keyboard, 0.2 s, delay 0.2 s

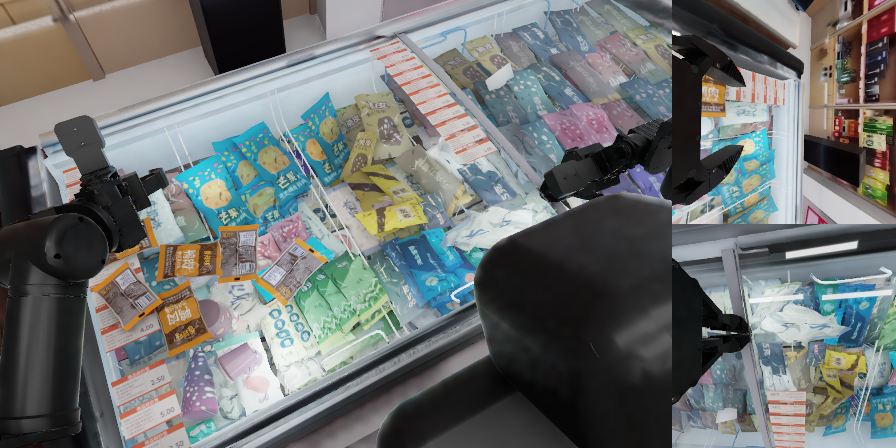R 429 760 528, -17 95 26, -38 -31 87, 0. L -366 662 471, -33 67 66, 90 0 44, 94. Camera 757, 0 86 51, 100 0 0

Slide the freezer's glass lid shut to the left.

R> a5 s2
